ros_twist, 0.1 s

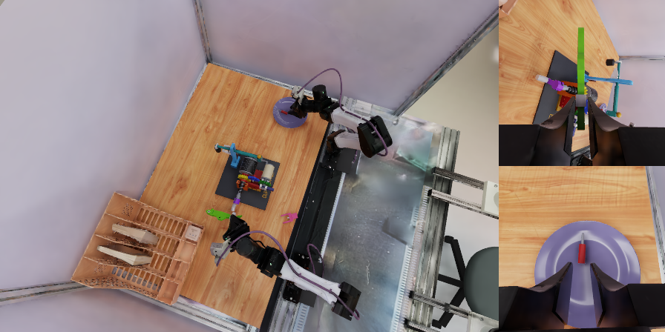R 258 -414 68, 87 -1 -50, -1 -100 0, 26. L 322 193 222, 82 -33 -47, 26 -50 82, 13. Camera 214 303 1349, 10 -28 -95, -94 -34 0

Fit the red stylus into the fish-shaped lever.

right_twist: {linear: {x: 0.016, y: -0.016, z: -0.023}, angular: {x: 0.06, y: 0.71, z: -0.25}}
right_gripper: {position: 0.027}
left_twist: {linear: {x: 0.000, y: 0.000, z: 0.000}, angular: {x: 0.00, y: 0.00, z: 0.00}}
left_gripper: {position: 0.000}
